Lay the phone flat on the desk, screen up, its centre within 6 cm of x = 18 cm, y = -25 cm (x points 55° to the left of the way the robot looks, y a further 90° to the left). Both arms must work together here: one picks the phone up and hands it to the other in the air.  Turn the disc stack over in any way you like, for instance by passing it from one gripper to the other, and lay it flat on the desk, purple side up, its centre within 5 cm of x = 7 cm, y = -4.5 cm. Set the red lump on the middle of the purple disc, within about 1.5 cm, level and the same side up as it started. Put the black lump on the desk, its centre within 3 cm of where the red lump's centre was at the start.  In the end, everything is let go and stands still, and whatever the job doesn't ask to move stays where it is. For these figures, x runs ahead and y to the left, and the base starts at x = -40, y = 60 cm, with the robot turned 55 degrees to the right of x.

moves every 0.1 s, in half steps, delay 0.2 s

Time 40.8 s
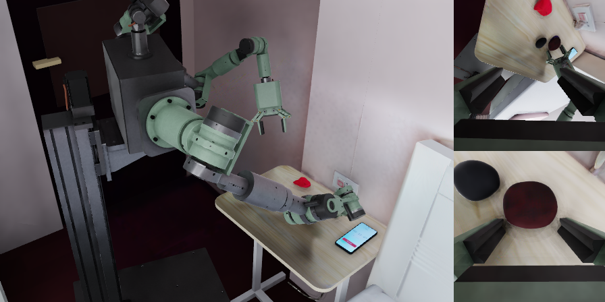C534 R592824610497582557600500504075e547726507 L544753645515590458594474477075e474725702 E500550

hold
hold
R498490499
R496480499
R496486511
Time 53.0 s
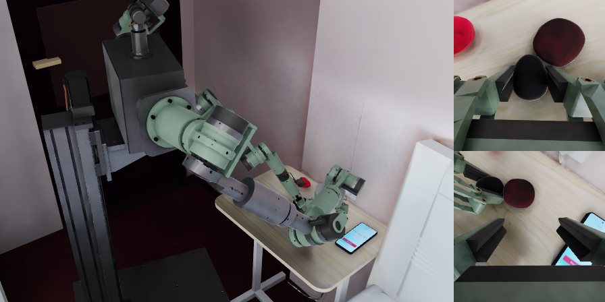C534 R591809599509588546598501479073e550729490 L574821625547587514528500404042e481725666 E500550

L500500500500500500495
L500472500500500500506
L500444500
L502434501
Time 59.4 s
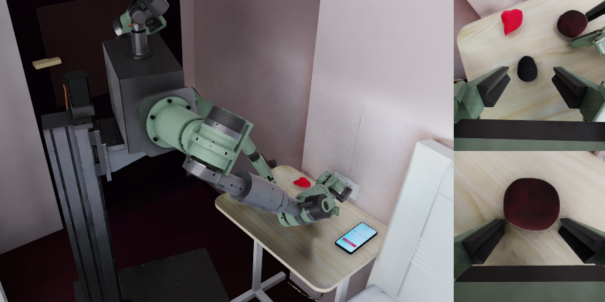C534 R587824613509588547598501479077e543728508 L548806635548587514528501404062e465734688 E500550

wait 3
R501492498
R501480498
R502488505
R503498516
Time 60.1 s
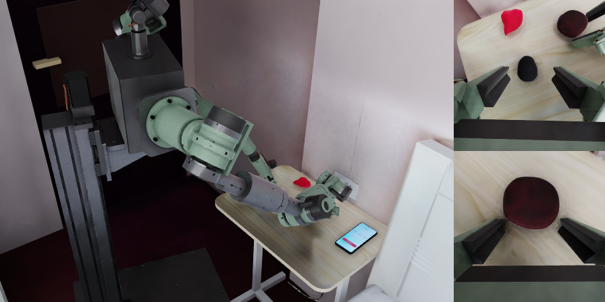C534 R587823613509588546598501479076e543728508 L548806635548587514528501404062e465734688 E500550

R505500517
R502498511
R503500510
R502500513
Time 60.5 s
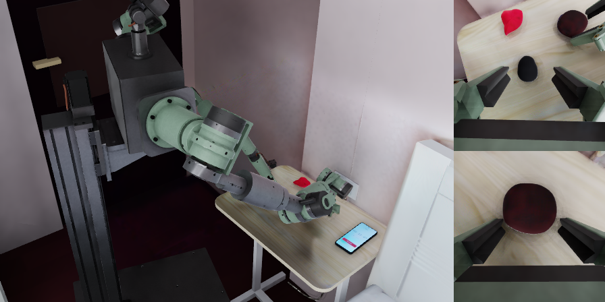C534 R588823614509588546598501479076e544727510 L547806635548587514528501404062e465734688 E500550

R501498515
R502500513
R503500510
R501498509
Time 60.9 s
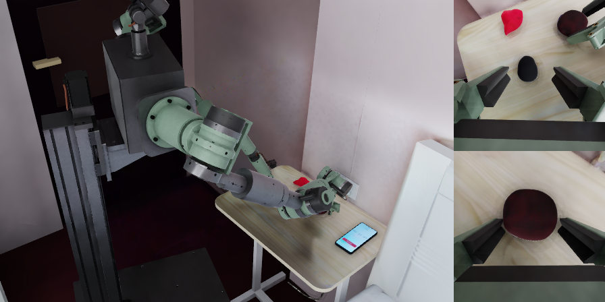C534 R588823616509589546598501479076e544726513 L547806635548587514528501404062e465734688 E500550

R501498509
R501500509
R502500507
R502500507
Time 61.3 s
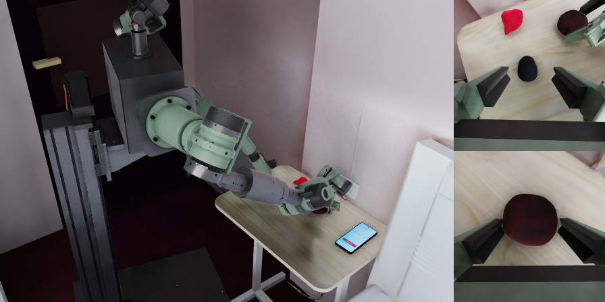C534 R588823618509589546598501479076e544724515 L547806635548587514528501404062e465734688 E500550

R502500507
R500500506
R501498504
R501498504
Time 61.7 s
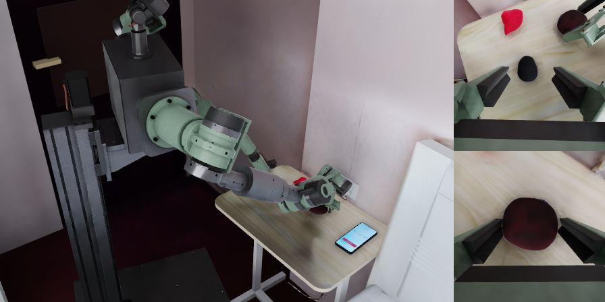C534 R589823619509589546598501479076e544723517 L547806635548587514528501404062e465734688 E500550

R501500504
R501502503501500498495
R499504502501500498495
R500506500500500500492
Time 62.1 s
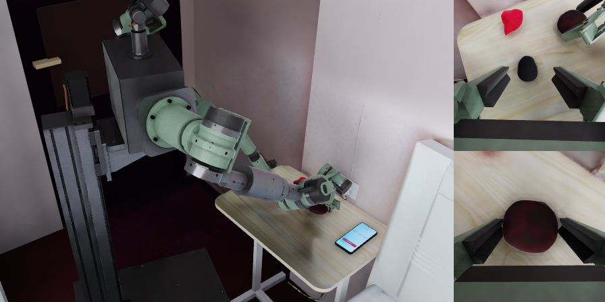C534 R589823620510588546598500479076e543723518 L547806635548587514528501404062e465734688 E500550

R500506500500500500492
R500504500500500500492
R500504500500500500492
R500504500500500500492
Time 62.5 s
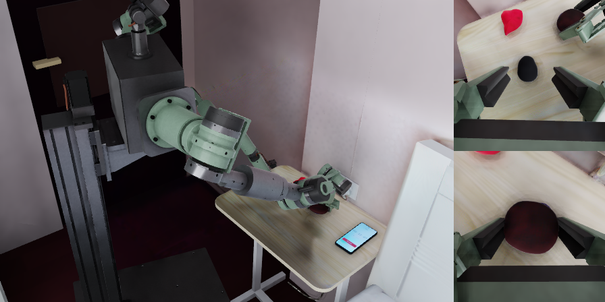C534 R589823621510588546598500479068e543723519 L548806635548587514528501404062e465734688 E500550

R500502500500500500495
R498502499500500500495
R498502499500500500506
hold
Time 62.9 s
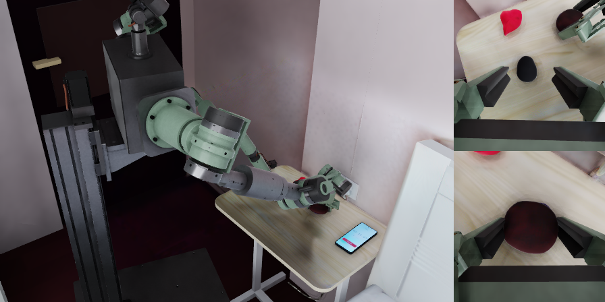C534 R590823621510588547598501478067e543722519 L548806634548587514528501404062e465734688 E500550

hold
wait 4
R500490500 L500496500497498501500
R500478500 L499492502
R499474497 L499492504497496503500
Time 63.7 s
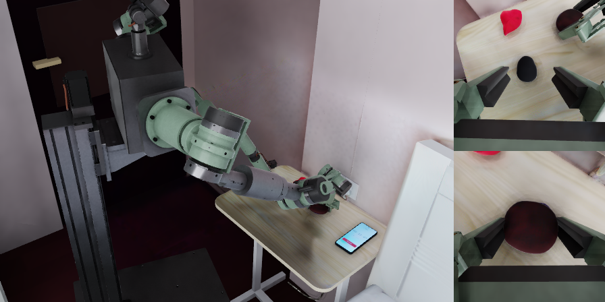C534 R590823621510588547598500478067e543722519 L548806635547587514528500404062e465734688 E500550

R501474498 L499492502497496503500
R499476497502500501500 L499490502495496502500
R497474497506500502500 L500490500495496502500
R495474496507502505500 L499490502495494502500
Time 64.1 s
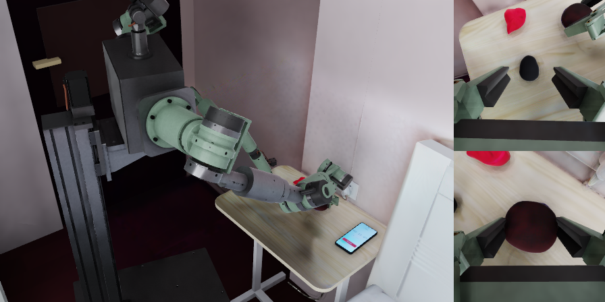C534 R589818621509588547598501479066e545723516 L547804636545588513531499405062e465734688 E500550

R495474496507502505500 L499490502495494502500
R494472498508502503500 L499488502495496502500
R495474496506502502500 L499488502495496502500
R497482497504502501500 L499492502
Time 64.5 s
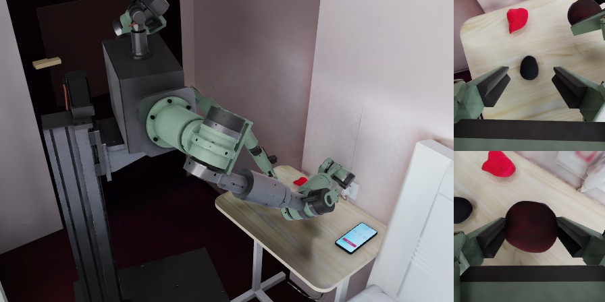C534 R587812621508586551598504479066e546726510 L547802636543589512534496406062e465734689 E500550

R488476493516504508500 L499482504492490504500
R478466490529508513500 L498470506486484508500
R476466483532510516500 L498466506484484509500
R476466485532510516500 L498466506484486509500
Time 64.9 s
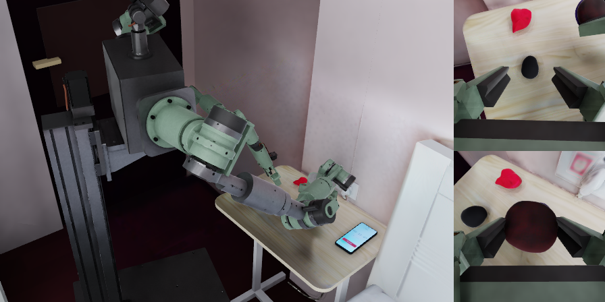C534 R585806621505581559597510477066e545729503 L546799637540591510540492409062e465733690 E500550

R478466485532510516500 L498466506484484509500
R475466486532510516500 L498466506485484507500
R475464486532510516500 L498466506485486507505
R473464486532510516500 L498466506484484509505
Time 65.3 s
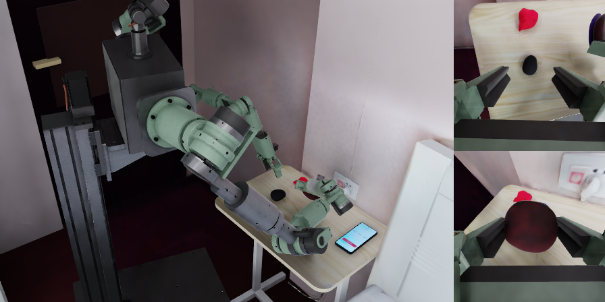C534 R579798619501564576593527476066e537737489 L545792639533594503551485416062e467732691 E500550

R473464486532510516500 L497466507484484509505
R475464486532510516500 L498466506485484507500
R474464488534510517500 L498466506485484507500
R474464488534510517500 L498464506484484509500
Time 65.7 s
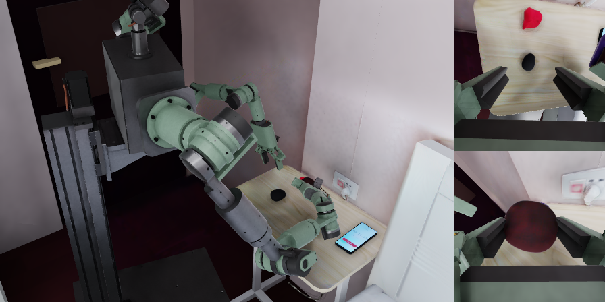C534 R574790616501544590588542478066e526743480 L545785640528596496562479424066e468731692 E500550

R474464488532510518500 L498464506484484509500
R474464488532508518500 L500466506485486507500
R474462488534508517500 L498466506485486507505
R475462486534510517500 L498464506484484509505
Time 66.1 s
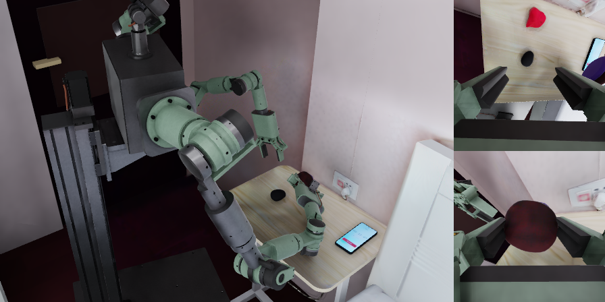C534 R569781614503521598582556485066e512746479 L544778642523597487572475435066e469730693 E500550

R474462488534510519500 L498464506484484509505
R474462488534510519500 L498466506485484507500
R474462488532508516500 L498466506485484507500
R475462486532508516500 L498464506484486509500
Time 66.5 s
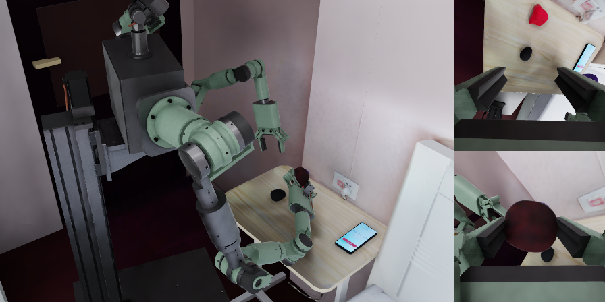C534 R564773611509497600574567496066e500748483 L544770643519596479580472447070e471729694 E500550

R477460487532510516500 L498464506484486509500
R475462486534510517500 L498466506485484507500
R475462486534508517500 L498466506485484507500
R476462489532508516500 L498464506484486509500
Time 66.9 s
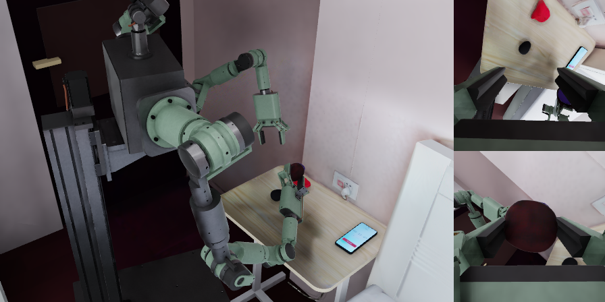C534 R559765609517475595566575509066e491747489 L543763644516594469587472460070e472729694 E500550

R476462489533510514500 L498464506484486509505
R477462487535510515500e484492532 L500464506485484507505
R486478493520504510500e493496512 L501480503490490503500
R496494499 L500494500
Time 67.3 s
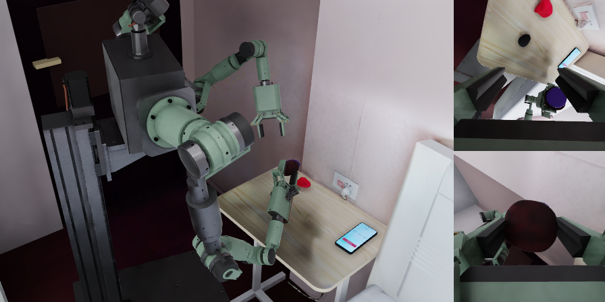C534 R554757606527454585558578523066e485746496 L543756645515591460593474474072e473728695 E500550

hold
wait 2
L500502489496504499500e498502499
L503506458487508495500e487508500
L505510423473512492500e474516501
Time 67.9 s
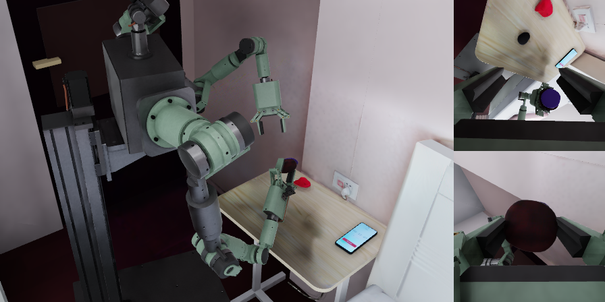C534 R553755605529451582556578527066e485745498 L543754645515589458594473477073e473728695 E500550

L504508397462516488500e461524501
L504500386454514485500e453528500
L504490391452508484500e447528499
L508482405454500485500e447526499
